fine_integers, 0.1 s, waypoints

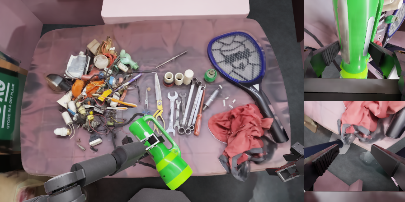R 480 -363 129, -12 21 -97, 55 -80 -25, 74. L 511 26 145, 25 -45 -86, 62 -61 50, 61. Camera 493 -10 806, 25 8 -97, 7 -100 -7
48044,-36262,12931,-27690,-8530,783,7376,51082,2604,14501,24174,9573,948,6090

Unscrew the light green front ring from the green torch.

48871,-34013,13001,-25669,-11181,513,7376,52470,435,16264,24148,5844,1743,2058
